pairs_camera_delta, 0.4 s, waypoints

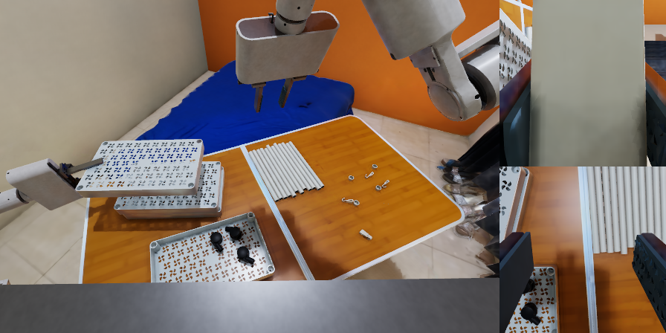R 46 -144 492, -8 40 91, 96 -22 18, 50. L -445 1 652, 87 -39 30, -1 -63 -77, 35. Base. Camera 668, 0 -64 -77

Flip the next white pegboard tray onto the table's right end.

R: position x=+0 y=+0 z=+0 rotation rx=+0.1 ry=+0.0 rz=+0.0 | L: position x=+36 y=-7 z=-29 rotation rx=+27.2 ry=-2.9 rz=-1.2 grip=-35 | base forward=+0 left=+0 turn_left=+0.0
